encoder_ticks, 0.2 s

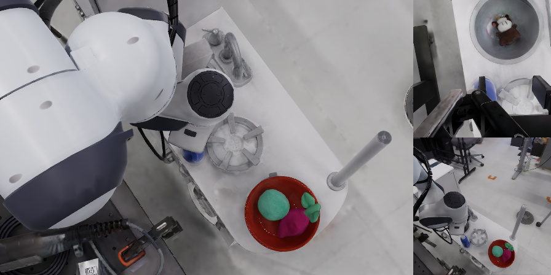R joints -6 60 14 -113 36 175 60, 530 86 160, 5 27 -96, 99 -10 2, 57. Camera 373 -220 1232, 13 21 -97, 85 -53 0
1975,2734,2203,762,2454,4034,2731,57

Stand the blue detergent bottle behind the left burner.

1883,2702,2246,694,2478,4062,2691,57
